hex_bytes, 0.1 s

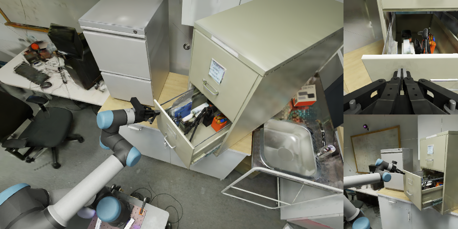R -82 745 528, 72 50 48, 55 0 -83, 1. Camera 1150, 0 82 57, 100 0 0

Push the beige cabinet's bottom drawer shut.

8247FF83E800800800FFF
